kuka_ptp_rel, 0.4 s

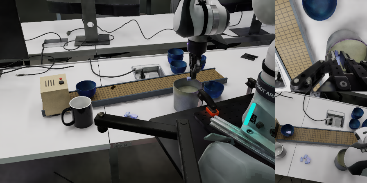R joints -3 30 0 -146 9 178 -81, 426 -32 129, 2 0 -100, -94 34 -1, 16. Camera -384 528 667, 79 -30 -54, -36 -93 0

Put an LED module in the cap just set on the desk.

PTP_REL {A1 -6.87, A2 1.65, A3 0.48, A4 2.49, A5 -3.16, A6 -0.91, A7 -8.27}
GRIP(0.1)
